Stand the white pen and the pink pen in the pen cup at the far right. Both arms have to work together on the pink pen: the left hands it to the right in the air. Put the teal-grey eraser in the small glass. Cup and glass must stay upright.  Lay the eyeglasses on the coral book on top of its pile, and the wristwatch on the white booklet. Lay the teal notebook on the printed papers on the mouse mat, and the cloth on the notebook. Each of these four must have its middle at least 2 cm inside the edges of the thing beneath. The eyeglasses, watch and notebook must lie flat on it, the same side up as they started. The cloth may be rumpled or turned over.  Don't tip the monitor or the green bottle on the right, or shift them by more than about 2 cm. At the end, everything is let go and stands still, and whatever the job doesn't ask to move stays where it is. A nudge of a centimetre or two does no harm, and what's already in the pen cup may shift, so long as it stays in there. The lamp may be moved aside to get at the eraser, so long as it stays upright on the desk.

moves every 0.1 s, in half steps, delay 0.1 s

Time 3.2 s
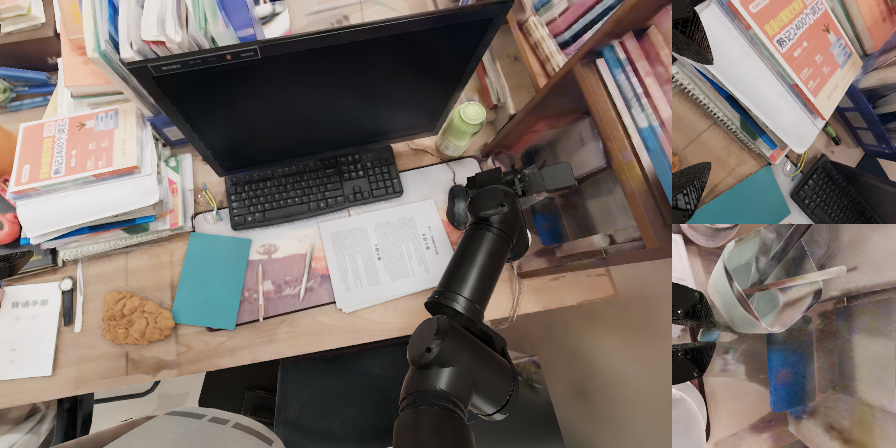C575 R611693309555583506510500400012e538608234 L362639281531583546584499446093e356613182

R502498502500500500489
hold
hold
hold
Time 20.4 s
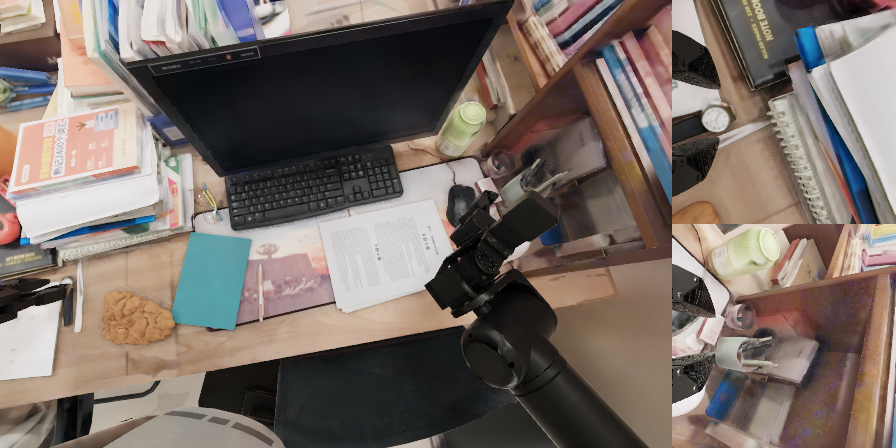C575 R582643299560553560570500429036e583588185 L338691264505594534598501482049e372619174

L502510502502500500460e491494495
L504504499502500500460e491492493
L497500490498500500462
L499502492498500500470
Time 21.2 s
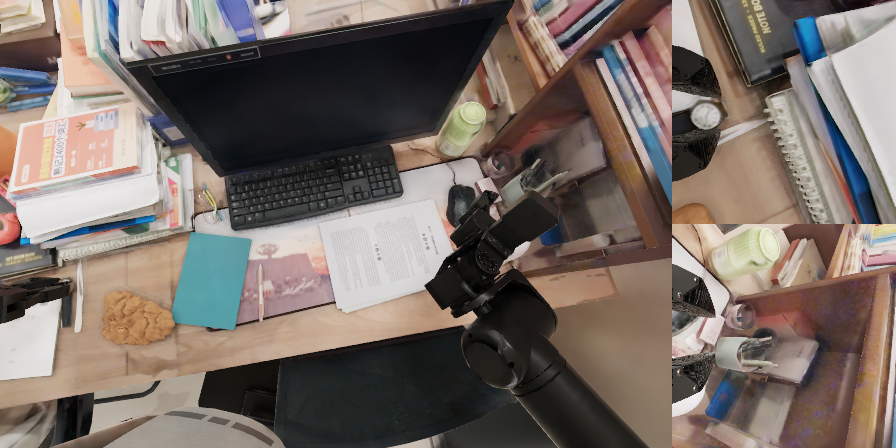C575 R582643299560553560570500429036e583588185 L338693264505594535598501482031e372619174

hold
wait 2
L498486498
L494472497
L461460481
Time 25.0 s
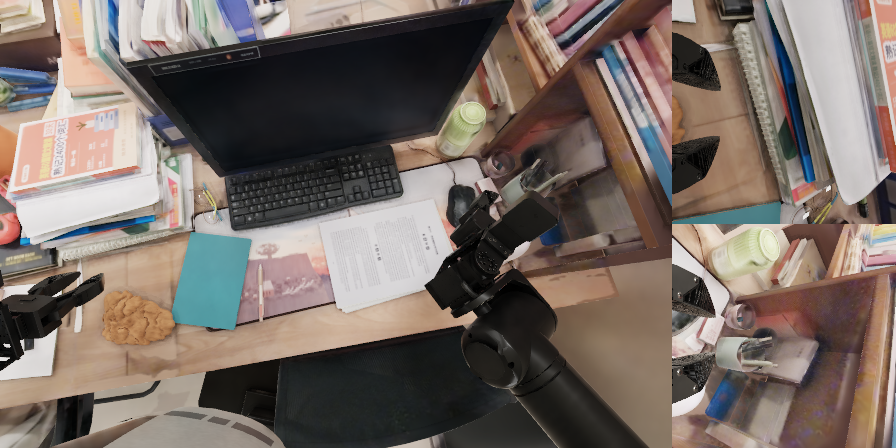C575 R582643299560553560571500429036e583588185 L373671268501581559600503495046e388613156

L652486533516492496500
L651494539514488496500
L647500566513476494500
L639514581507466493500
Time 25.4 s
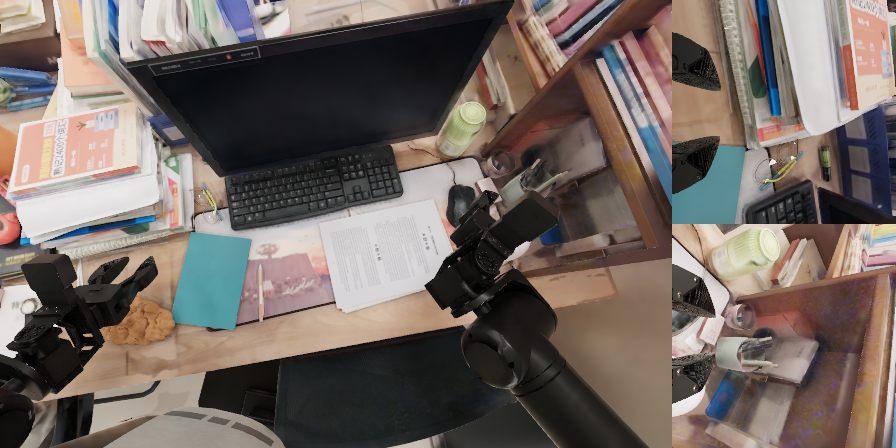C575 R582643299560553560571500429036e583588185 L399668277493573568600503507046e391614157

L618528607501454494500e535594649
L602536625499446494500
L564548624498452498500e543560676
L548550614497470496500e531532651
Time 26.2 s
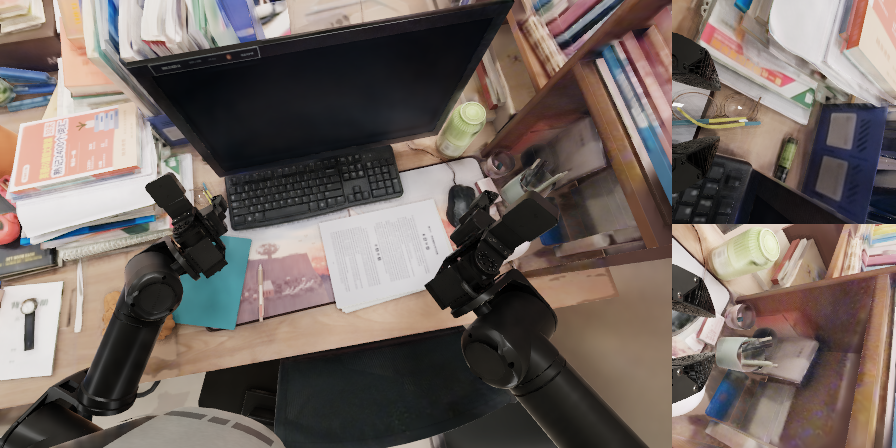C575 R582643299560553560571500429036e583588185 L421682310465574558586500552046e402632200

Le481500511
hold
hold
hold
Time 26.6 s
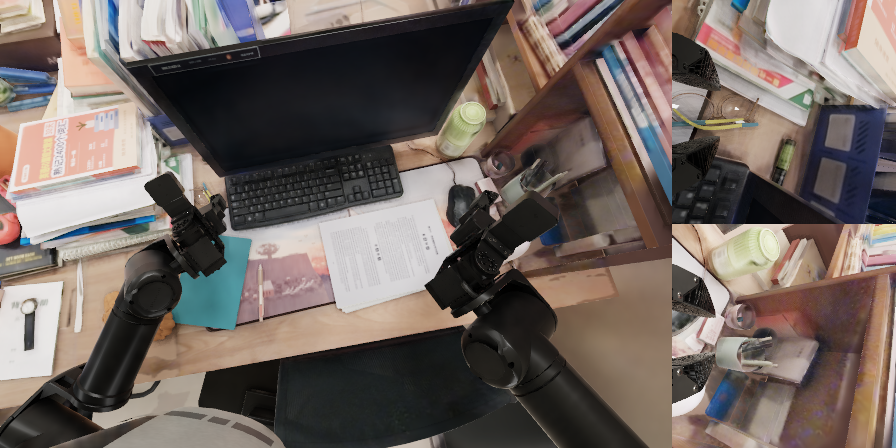C575 R582643299560553560571500429036e583588185 L420682311465574558585500552046e400632201

hold
L499514506
L496528513
L492542517
L492550517500498500500e474498532
L491538511e466498533
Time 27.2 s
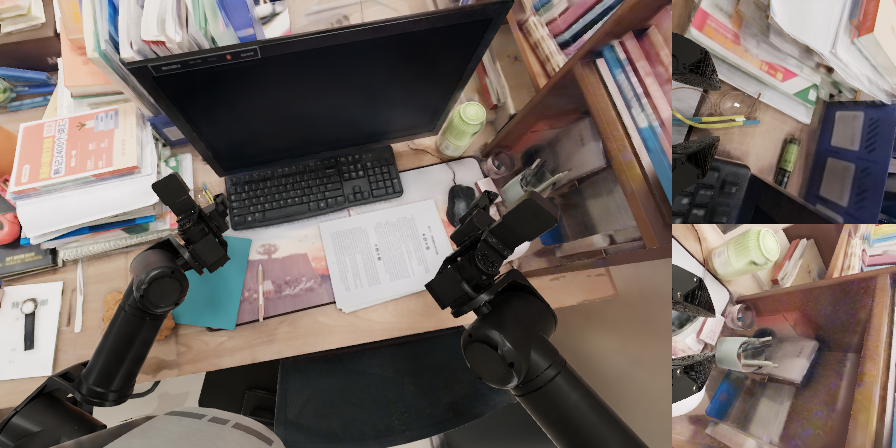C575 R582643299560553560571500429036e583588185 L420688314465574558585500552046e400632203

L493522507
L498508502498500500460
L500502500500500500460e491498507
L500500502500500500465e491498507
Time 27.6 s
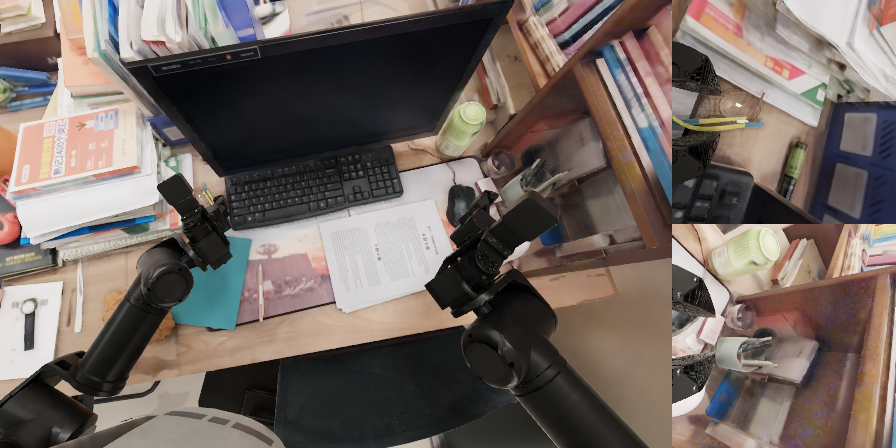C575 R582643299560553560571500429036e583588185 L419692315464574557585500552035e396632207

L500500500500500500468
L500500500500500500468
L500500500500500500468
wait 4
L500484498
L501468496
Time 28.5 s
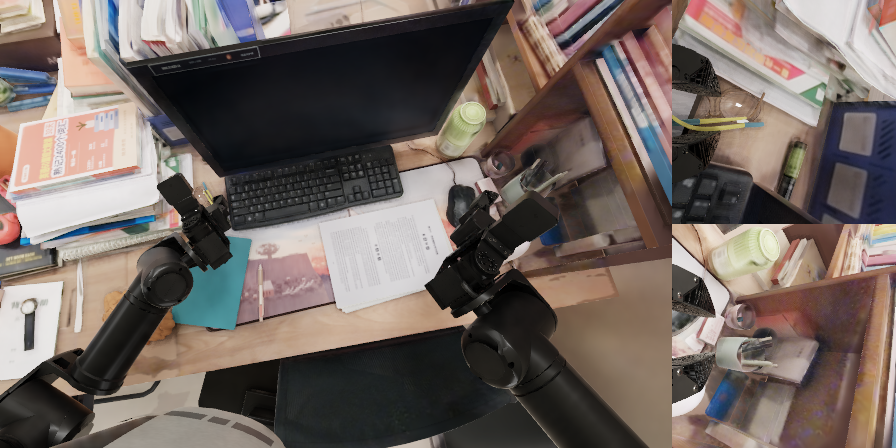C575 R582643299560553560571500429036e583588185 L419692315464574557585501552033e394632207

L501432492502502500490
L496406486502504500490e469496496
L487380494510516501490e444492490
L478366503518526501490
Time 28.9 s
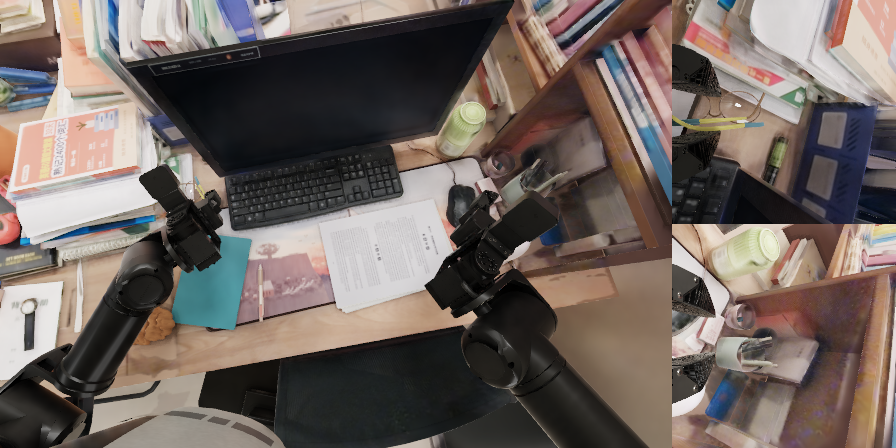C575 R582643299560553560571500429036e583588185 L419676313467573560587499549033e389631207

L457368510520530501490
L444372516518534501490
L404416538503534504490e409462517
L375458556490532503490e411450539
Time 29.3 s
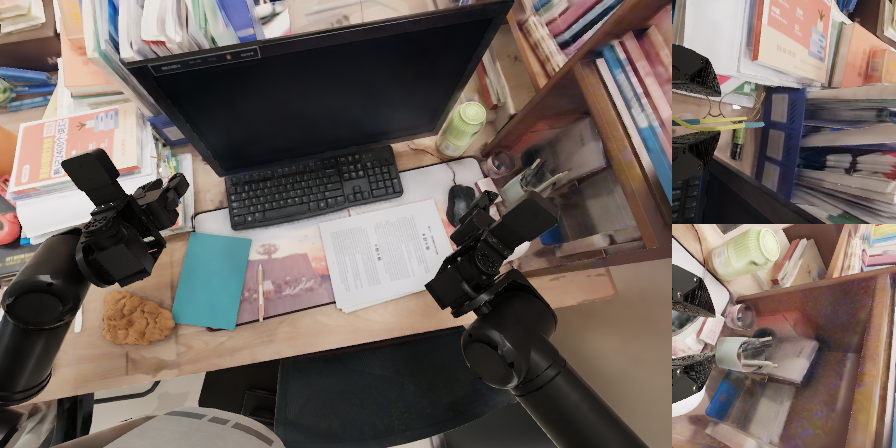C575 R582643299560553560571500429036e583588185 L413652316485567573597494525033e371625208

L349478572484524504490
L347486574483522506490
L351492574480522505490
L356496569480524503490
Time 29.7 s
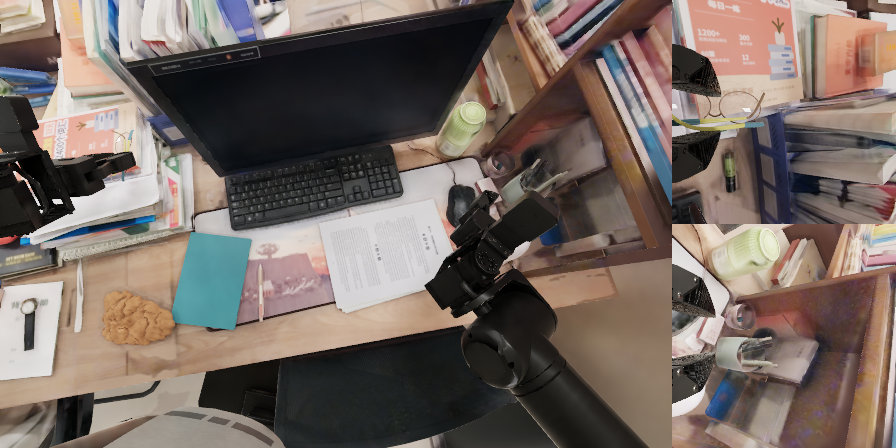C575 R582643299560553560571500429036e583588185 L387649328501576565600497503033e353611219

L388506552486516504490
L420522533491508505490
L467538511492506501490
L478534503
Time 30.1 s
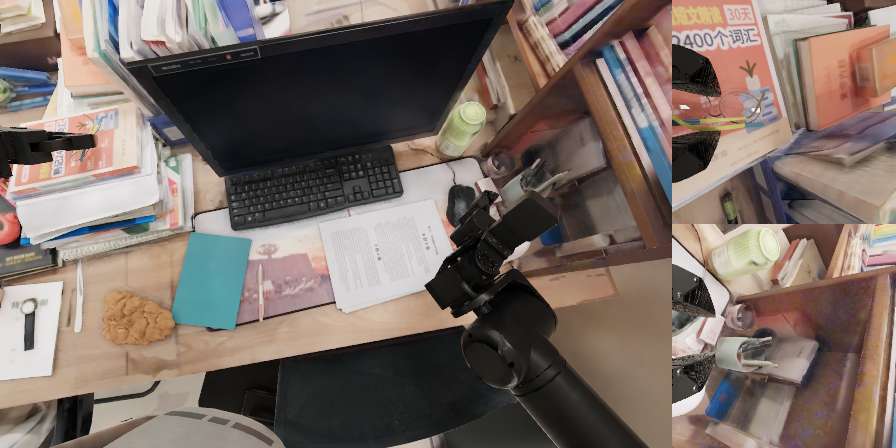C575 R582643299560553560571500429036e583588185 L368652338506581558600498491033e343597228

L494526501e493494495
L494520497
L497516492498500500514
L497510494498500500514
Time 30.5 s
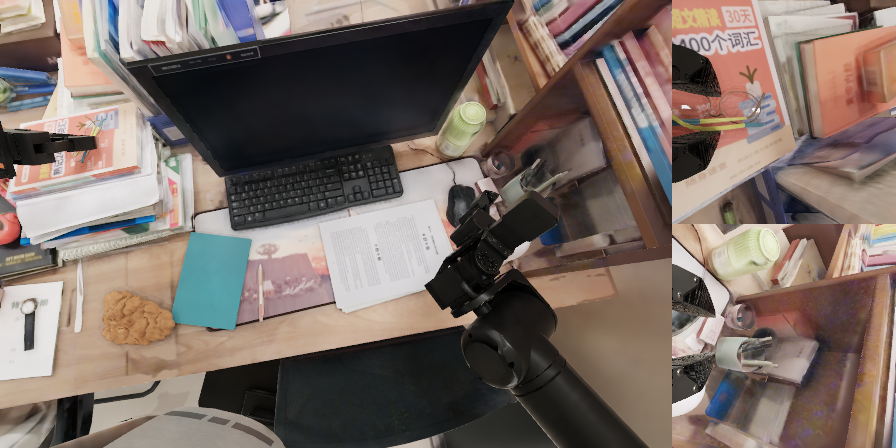C575 R582643299560553560571500429036e583588185 L366655339507582558600498491033e342596228

L499508496500500500512
L499506496500500500505
L499506494
L499504496
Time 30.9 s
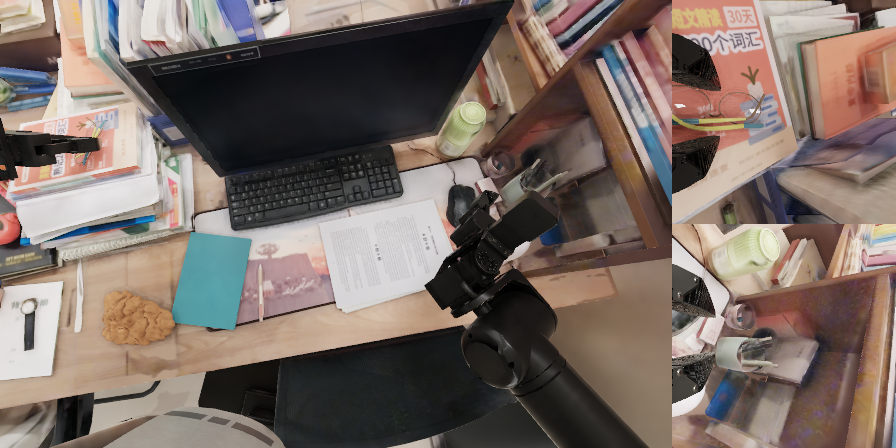C575 R582643299560553560571500429036e583588185 L366656338506581558600498491046e342596228

L499504496
L500504498
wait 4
L501484494
L503468490
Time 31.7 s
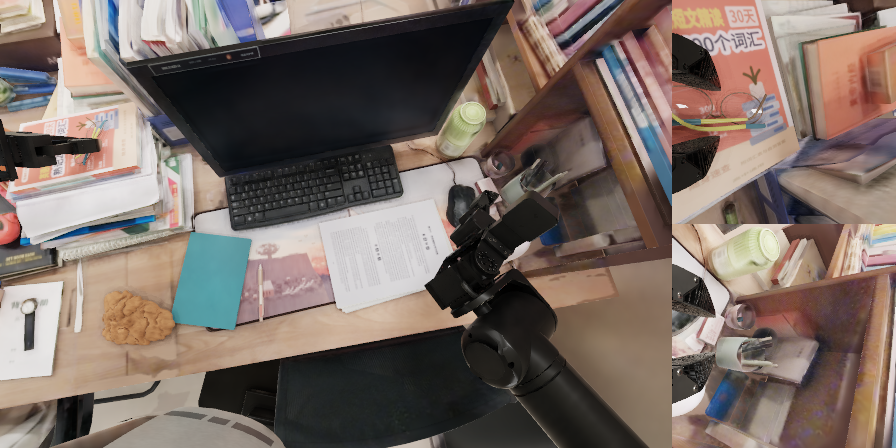C575 R582643299560553560571500429036e583588185 L366656338507582557600498491046e342596228

L527454462490496501500
L553448432478492501500
L588458425471488498493
L599480413464484499493e486458528
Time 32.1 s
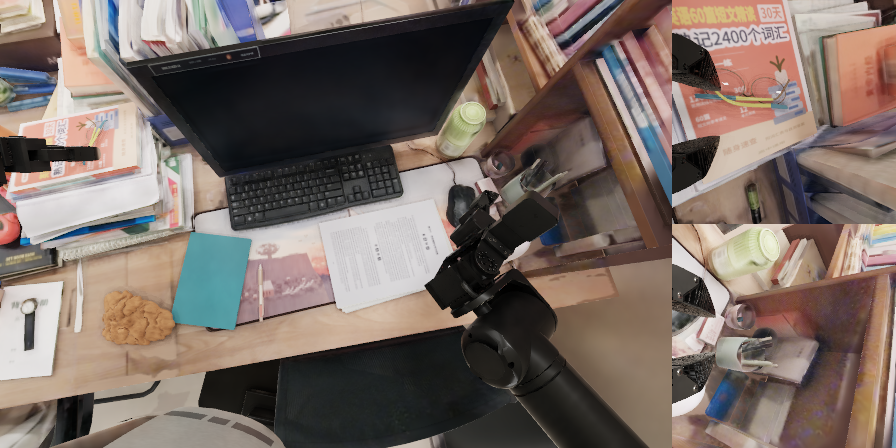C575 R582643299560553560571500429036e583588185 L374649327504588547600497497045e343596230

L610498394456486500490e484450531
L600504393456488506493
L603508399464490503492
L603512401468492502495e496440545
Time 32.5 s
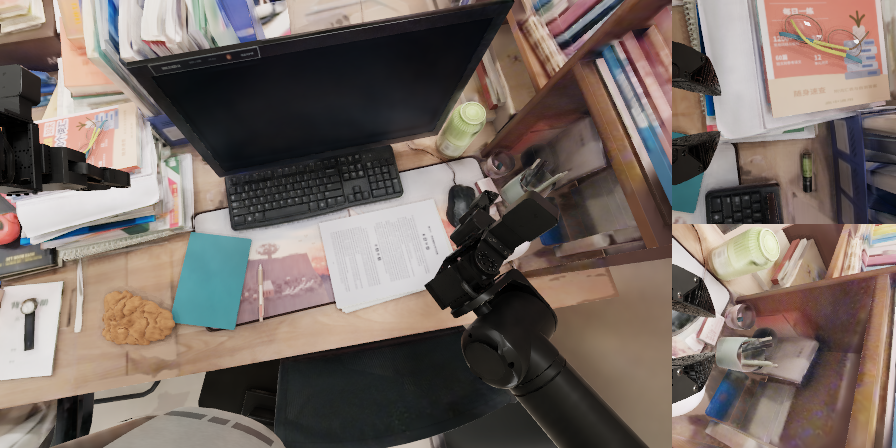C575 R582643299560553560571500429036e583588185 L396648306501598519599497510035e342589236

L597524401472496504495e506458546
L597534403478498503500
L602546405484502500500
L604554407488506500500
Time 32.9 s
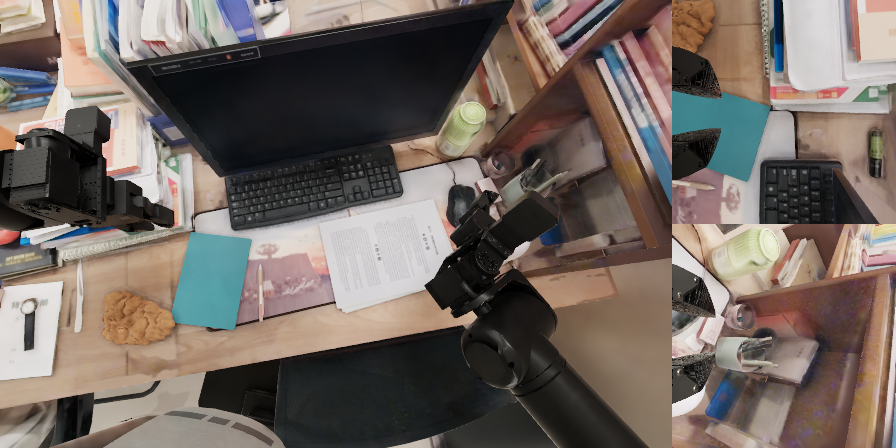C575 R582643299560553560571500429036e583588185 L417654286500600501599500516030e344585244

L600560409492508499500
L600562409494508499500
L600564405492506499500e566552527
L599568401492508501500e576554526
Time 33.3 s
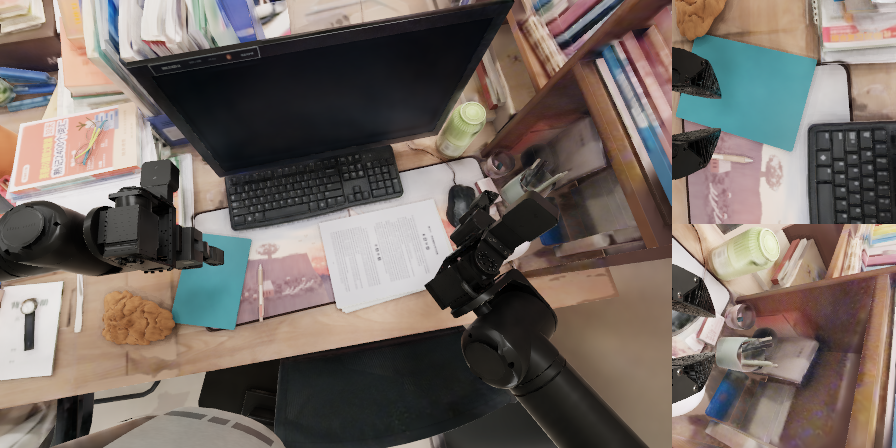C575 R582643299560553560571500429036e583588185 L438667268500600496599500513029e355595249

L588566421496508501500
L577570433496506499500
L544558457
L520542473e527502516
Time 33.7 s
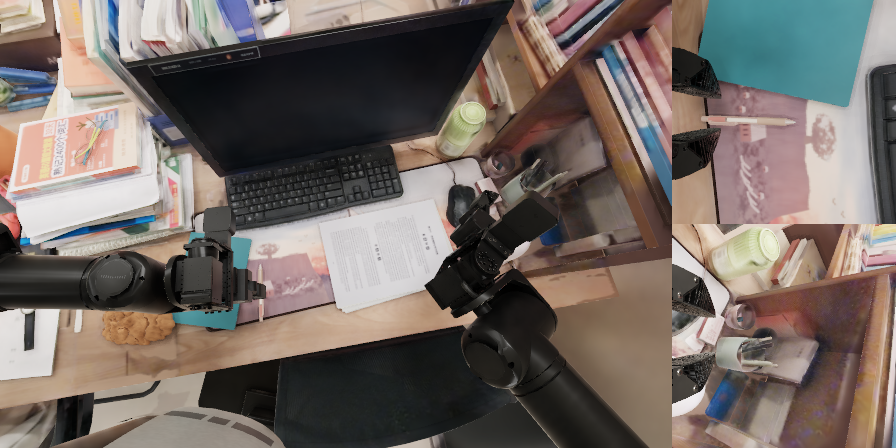C575 R582643299560553560571500429036e583588185 L455680254501600493600500509029e368605252

L505520495e513488520
L499504504
L499498508
L499498506
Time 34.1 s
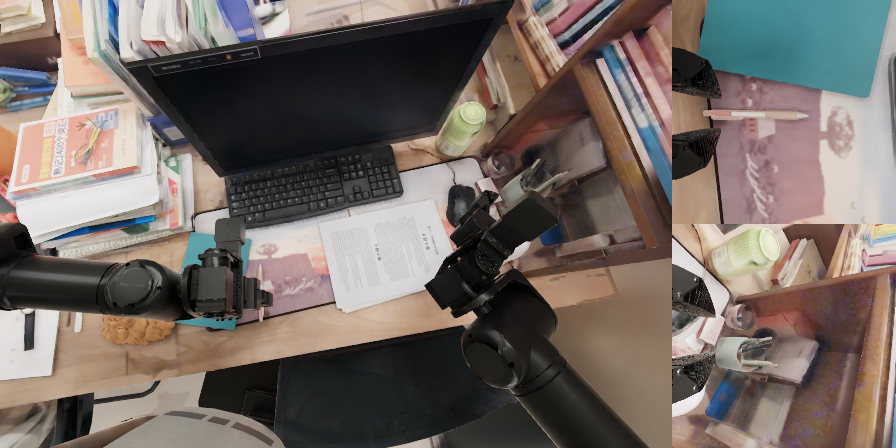C575 R582643299560553560571500429036e583588185 L456684251500600492600500508029e371605253

L499498506
L499498506
L499498504
hold
hold
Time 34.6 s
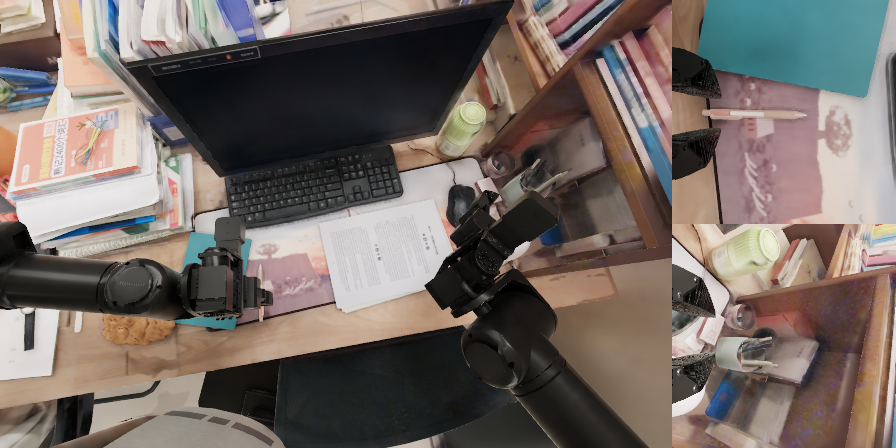C575 R582643299560553560571500429036e583588185 L456684252500600492600500508029e371605254

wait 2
L502514500
L502530502
L502544500
L501550494e516498512
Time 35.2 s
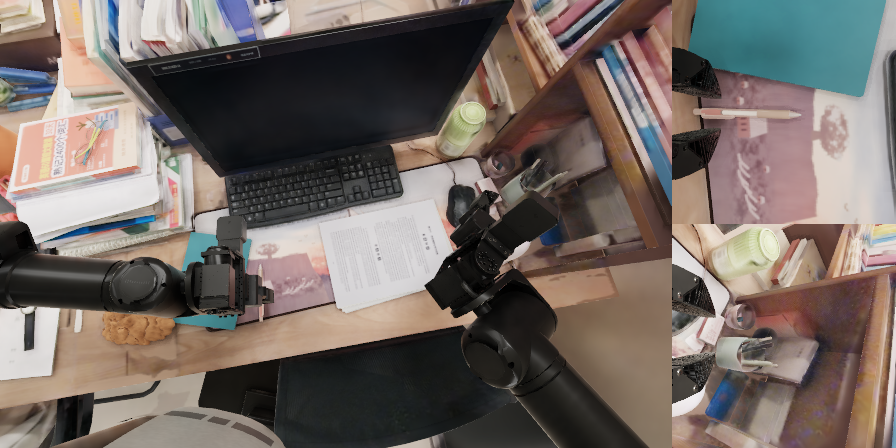C575 R582643299560553560571500429036e583588185 L457688253501600493600500509029e372605254

L499538490e514494516
L498520500
L502508502500502502471
L502502498500502500471
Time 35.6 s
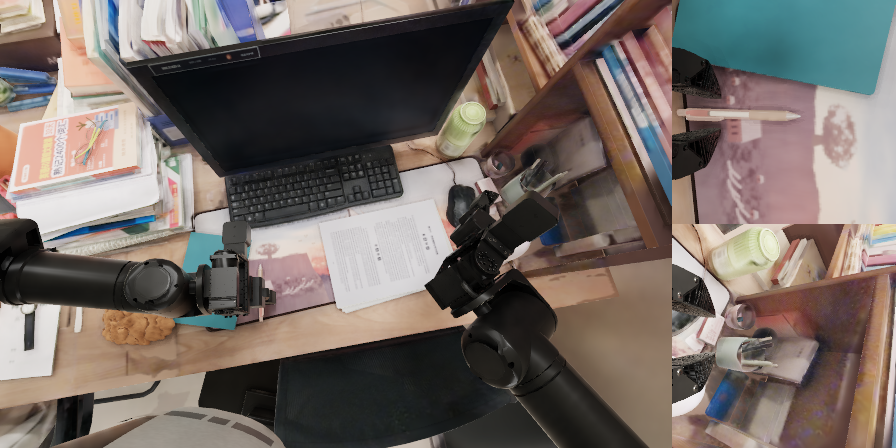C575 R582643299560553560571500429036e583588185 L456694252500600492600501509024e374605255

L502500498500502500481
L500500498500502500489
L502500498500500500489
L502500498500500500489
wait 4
R477500495501490504500 L502486500
R454500492503480508500 L502470502
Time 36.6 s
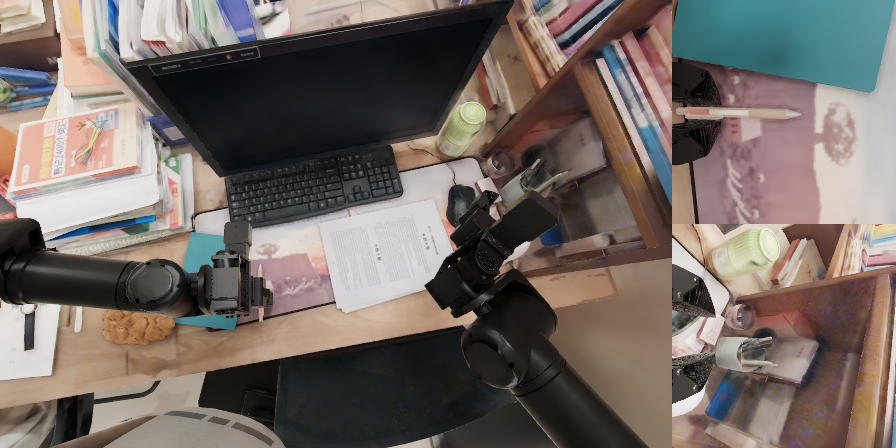C575 R581643298559554561572501430036e583587184 L457694252500600492600501508012e374604256

R410500480504460516500 L517448522509506489490
R377500471503444524500 L528430541517512479490e477460521
R365502462503440524500 L537434549528520470490e468456517
R367504462503442524500 L539446551533524465490
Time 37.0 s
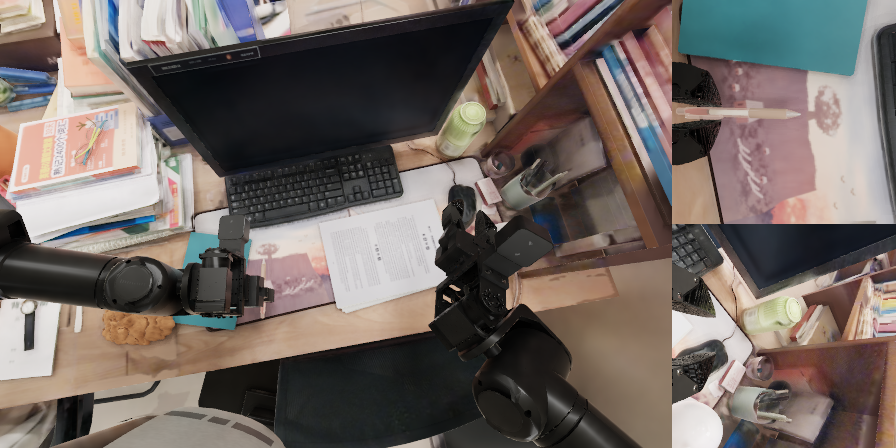C575 R561642296528556578589515457036e588575179 L461683256510599500599490501012e370600257

R367508460501442524500 L537460545533526465490
R370504464503442524500 L539464549537528462490
R372502464505442523500 L537468547537528462490
R372502464505442522500 L537470547535526463490
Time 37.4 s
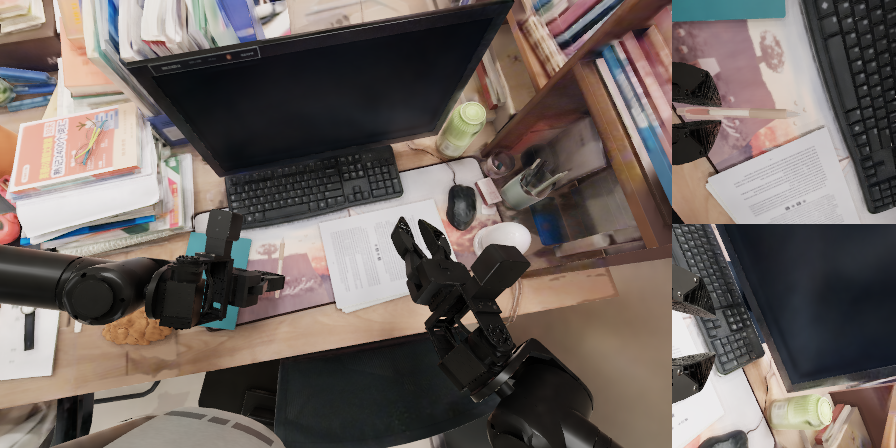C575 R531641289481554582594533500036e589564177 L472674267540589521590465474012e362595256

R376504467503444522500 L537470547535526461490
R375498475505444523500 L535472550535526463490e470500472
R394504505506458517500 L528480544532526467490e478508475
R409514529506474513500 L530480542529524466490
